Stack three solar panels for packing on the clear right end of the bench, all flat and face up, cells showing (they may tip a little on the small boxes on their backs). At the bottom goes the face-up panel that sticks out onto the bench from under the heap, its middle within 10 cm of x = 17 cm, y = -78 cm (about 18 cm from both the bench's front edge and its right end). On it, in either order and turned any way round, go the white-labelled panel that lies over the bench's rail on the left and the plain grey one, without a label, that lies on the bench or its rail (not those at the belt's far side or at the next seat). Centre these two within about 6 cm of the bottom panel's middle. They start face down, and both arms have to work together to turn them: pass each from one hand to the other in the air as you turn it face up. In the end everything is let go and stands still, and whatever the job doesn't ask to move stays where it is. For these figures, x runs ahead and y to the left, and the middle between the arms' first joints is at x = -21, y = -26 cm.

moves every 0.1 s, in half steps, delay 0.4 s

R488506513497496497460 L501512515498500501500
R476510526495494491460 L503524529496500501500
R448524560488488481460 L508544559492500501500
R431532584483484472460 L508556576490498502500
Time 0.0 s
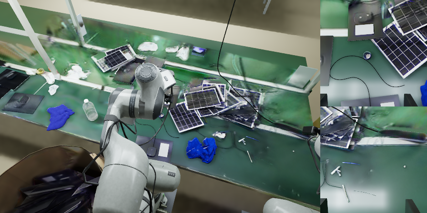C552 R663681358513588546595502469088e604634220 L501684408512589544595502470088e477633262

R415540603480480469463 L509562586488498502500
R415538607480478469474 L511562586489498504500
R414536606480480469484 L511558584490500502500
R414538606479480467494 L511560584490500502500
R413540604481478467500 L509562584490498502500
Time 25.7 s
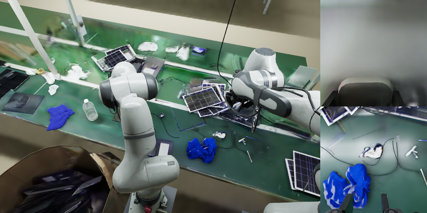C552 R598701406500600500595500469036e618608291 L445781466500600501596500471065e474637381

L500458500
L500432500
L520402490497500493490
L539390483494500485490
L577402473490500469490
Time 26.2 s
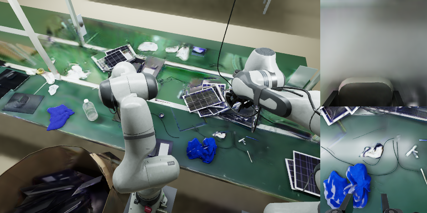C552 R598701406500600500595500469036e618608291 L445779466501600501596500471065e474636380

L599420467487500460490
L611438464487500456490
L608434469488500457490
L609430467487500456490
L609430467487500456490
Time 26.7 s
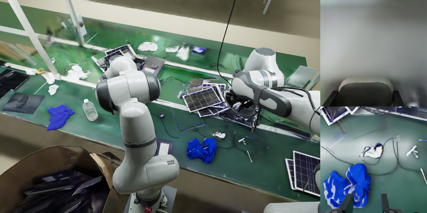C552 R598701406500600500595500469036e618608291 L457756462516599495594484471065e476625370

L609436465488500457490
L612438462487500460490
L615446460487500460490
L617452460489500459490
L616464456490500463490
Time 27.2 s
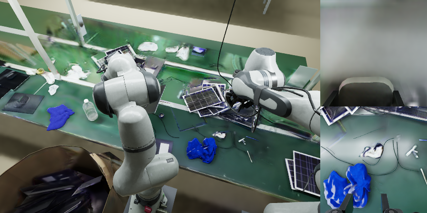C552 R598701406500600500595500469036e618608291 L486741453553583484580445476064e476621364

L617468453489498466490
L619478453490498469490
L619484453492500469490
L618496451492500473490
L618502451493498475490
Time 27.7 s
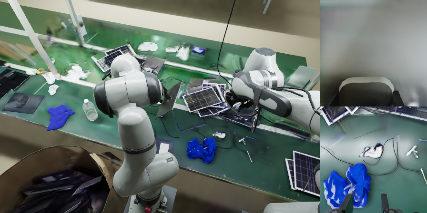C552 R598701406500600500595500469036e618608291 L517730442578557475554418483064e477620363

L616512451493498477490
L616516449494500479490
L614518452494500479490
L615516454494498479490
L614518452494498479490
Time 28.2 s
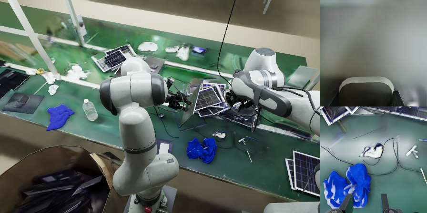C552 R598701406500600500595500469036e618608291 L552729427591531472529405491064e482621365

L614518452495500481490
L610516456493500481490
L602514459493498481490
L571510473497498486490
L546506485498500490490
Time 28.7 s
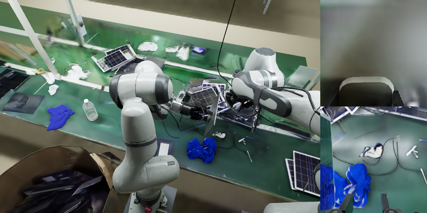C552 R598701406500600500595500469036e618608291 L579734414595513470512401496064e486626373

L515496501
L505494502
L498494501
L499494498
L499494498
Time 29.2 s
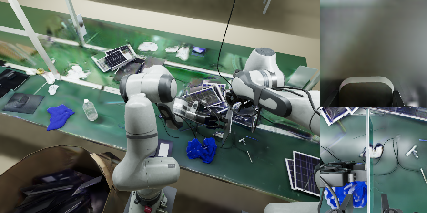C552 R598701406500600500595500469036e618608291 L599738406595500470500400500064e491634381

L499494498
L500494500
hold
hold
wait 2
R500514500
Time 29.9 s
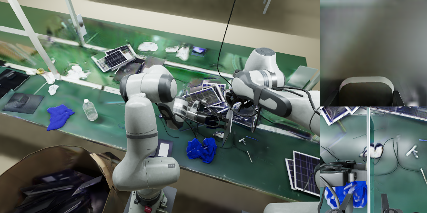C552 R598701406500600500595500469036e618608291 L599737406595499470499400500064e491635382

R500528500
R501560502
R500582504
R500572506500502500464
R500544506502502499464
R500510504502500499468
R500502500499500498478
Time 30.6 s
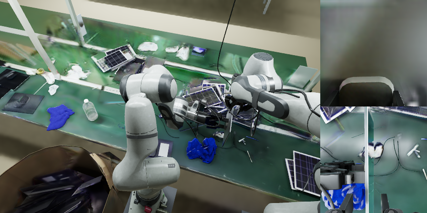C552 R598709406500600500595500469036e618608292 L599737406595499470499400500064e491635382

R500500500499500498488
R501500502500500500495
R501500502500500500495 L498502501501498502523
R501500502500500500495 L500502500501498502523
R519506493497500493495 L487498505501500502523
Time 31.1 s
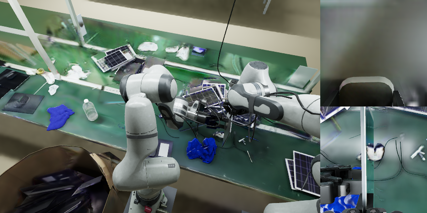C552 R598717406500600500595500468005e619609296 L599737406595499470499400500064e491634382

R534512483497500486495 L477496507500500500517
R569524463493500475495 L444484517500500500508
R596530448490500468495 L421476522
R618534438489500459495 L409472524
R615534441489500459495 L414474522
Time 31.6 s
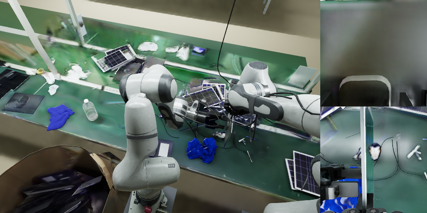C552 R600718405503600499595497469005e619609296 L598736407596500471500400500084e491633380

R616536439488500457495 L442484511
R616536441488500457495 L464488507
R616536441488500457495 L489498500
R615538441488498457495
R617536442488498457495
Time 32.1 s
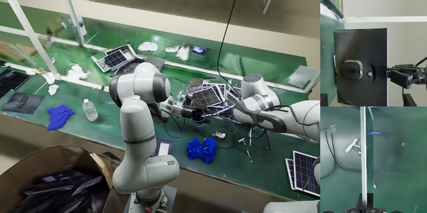C552 R627727390535593488588463471005e620609294 L578730413596500471500400500087e484629376

R617538442488500457495
R617538442489500459495
R616536445489498459495
R612534445487498460495
R606534447487500460495
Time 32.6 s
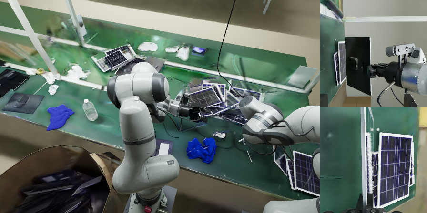C552 R658737373568570478567429478005e623610300 L575729414596500471500400500087e483628375

R576526464491500471495
R550516481495498482495
R518498497500498494495
R504494500
R498498501
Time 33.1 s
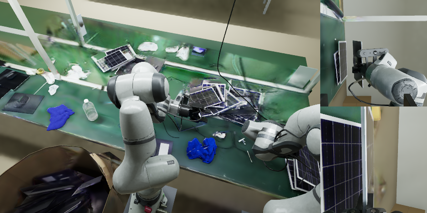C552 R687747358587539471537408488005e629616315 L575730414596500471500400500087e483628375

hold
hold
R511510496499500496495
R522524491497500493495
R543558488496500484495
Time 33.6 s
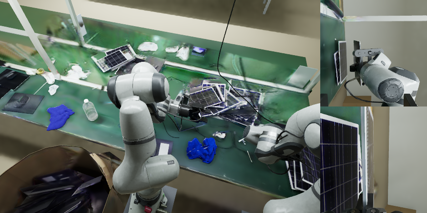C552 R691748356589535471533406489005e632619320 L575730414596500471500400500087e483628375

R556578489495500481495
R539574496496500491515
R514556503501500504515
R497530508507500519513
R496530501509500529500
R481520505507500523500
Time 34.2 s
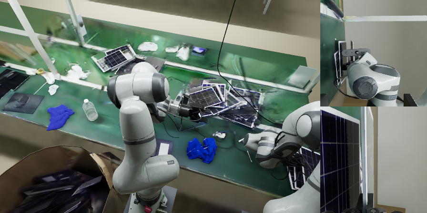C552 R699760353592525470524403492006e636628330 L575730414596500471500400500087e483628375

R460506513504498509500
R431472520502498506500
R426440520504500509500
R438404517504502516500
R443400513505500519500
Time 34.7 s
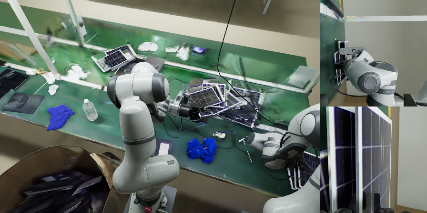C552 R698768355587540472538408487020e639627329 L575730414596500471500400500087e483628375

R458430507504500516500
R473456502502500510500
R490492497
R496504501
R500504500
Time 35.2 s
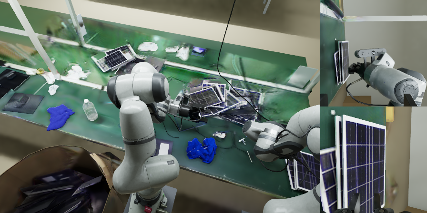C552 R681749360583550474547414484020e630615314 L575730414596500471500400500087e483628375

R498504501
R498504501
R498504501
hold
hold
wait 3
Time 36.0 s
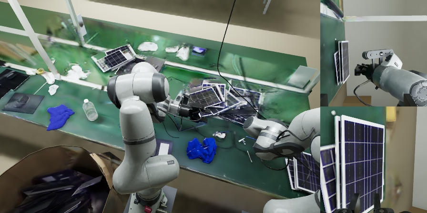C552 R679745360581553474550415484020e627612307 L575730414596500471500400500087e483628375

hold
hold
hold
hold
hold
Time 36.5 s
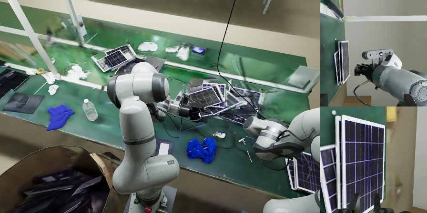C552 R679745360581553474550415484020e627612307 L575730414596500471500400500087e483628375

hold
hold
hold
hold
hold
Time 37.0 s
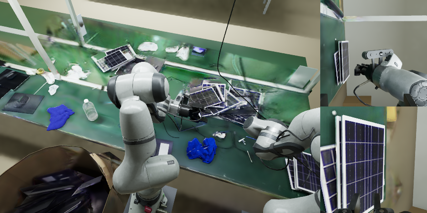C552 R679745360581553474550415484020e627613307 L575730414596500471500400500087e483628375

done
